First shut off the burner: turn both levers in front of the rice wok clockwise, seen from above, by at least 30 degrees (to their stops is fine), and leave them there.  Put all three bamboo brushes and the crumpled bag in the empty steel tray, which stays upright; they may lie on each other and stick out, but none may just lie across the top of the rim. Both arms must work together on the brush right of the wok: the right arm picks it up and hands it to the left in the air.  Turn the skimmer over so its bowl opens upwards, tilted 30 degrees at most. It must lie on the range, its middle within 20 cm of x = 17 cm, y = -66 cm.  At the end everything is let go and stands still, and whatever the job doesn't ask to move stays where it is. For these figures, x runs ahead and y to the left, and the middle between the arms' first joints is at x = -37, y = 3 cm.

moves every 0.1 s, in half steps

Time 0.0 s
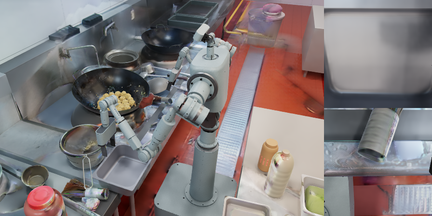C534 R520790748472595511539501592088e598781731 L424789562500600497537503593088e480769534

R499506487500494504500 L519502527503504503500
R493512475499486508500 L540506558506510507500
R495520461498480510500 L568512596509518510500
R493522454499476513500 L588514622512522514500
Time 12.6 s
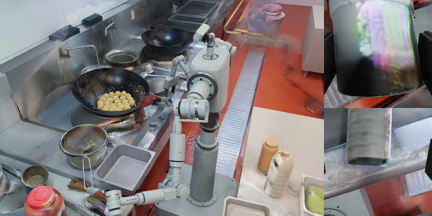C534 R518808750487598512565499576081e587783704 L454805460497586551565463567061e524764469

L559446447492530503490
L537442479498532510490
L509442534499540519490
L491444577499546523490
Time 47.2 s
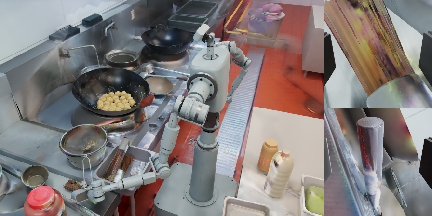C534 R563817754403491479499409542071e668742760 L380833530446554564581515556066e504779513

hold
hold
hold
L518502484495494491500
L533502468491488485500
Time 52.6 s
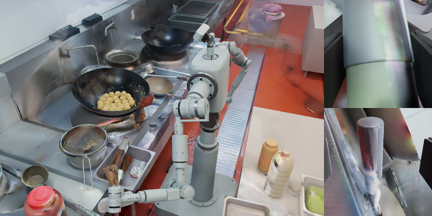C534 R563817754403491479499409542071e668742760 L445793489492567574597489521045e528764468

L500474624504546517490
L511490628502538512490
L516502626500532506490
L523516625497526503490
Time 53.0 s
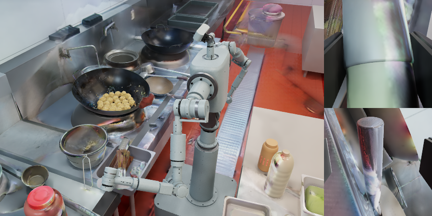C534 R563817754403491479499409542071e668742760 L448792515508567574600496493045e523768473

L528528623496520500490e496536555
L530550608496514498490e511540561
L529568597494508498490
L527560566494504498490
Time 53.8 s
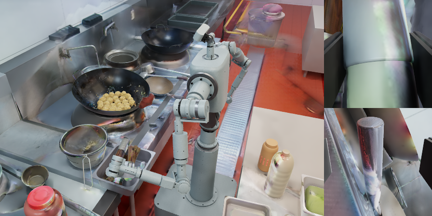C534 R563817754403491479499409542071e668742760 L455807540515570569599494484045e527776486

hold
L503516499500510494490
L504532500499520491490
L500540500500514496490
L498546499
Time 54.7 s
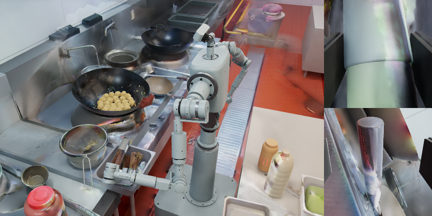C534 R563817754403491479499409542071e668742760 L455820539524569568596491475054e523775485

L500500500500500500510
hold
hold
hold
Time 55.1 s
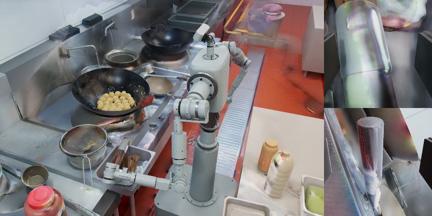C534 R563817754403491479499409542071e668742760 L456820540525569568596491475059e523775485

L494482484
L488466467
L483452454
L482442451
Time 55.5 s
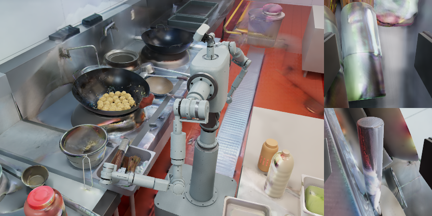C534 R563817754403491479499409542071e668742760 L454812533525569568596491475059e520773481

L488424456
L495410461
L498428473e482490490
L499450482e486496498
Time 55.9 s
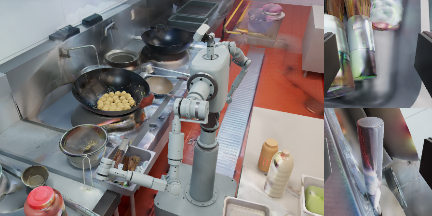C534 R563817754403491479499409542071e668742760 L453797526525569568596490475059e516770477

L499474493
L499494497
hold
hold
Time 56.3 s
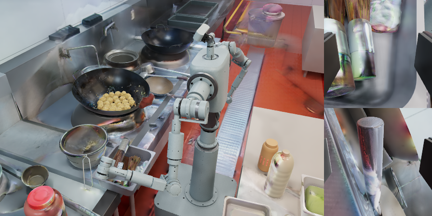C534 R563817754403491479499409542071e668742760 L453795525524569568596491475059e516769478

hold
hold
hold
hold
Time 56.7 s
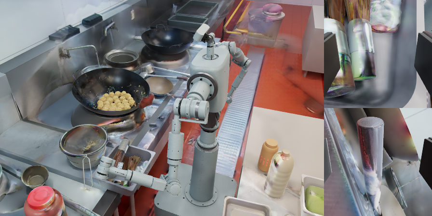C534 R563817754403491479499409542071e668742760 L453795525524569568596491475059e516769478

hold
hold
hold
hold
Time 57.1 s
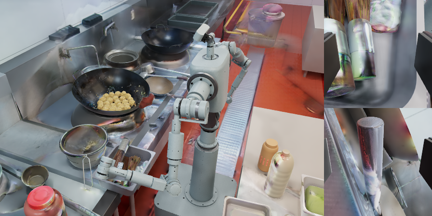C534 R563817754403491479499409542071e668742760 L453795525524569568596491475059e516769478

hold
hold
hold
hold
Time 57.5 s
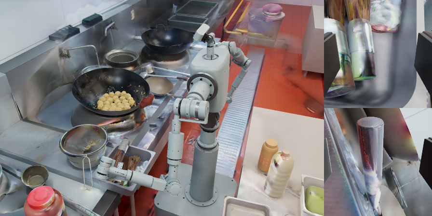C534 R563817754403491479499409542071e668742760 L453795525524569568596491475059e516769478

done
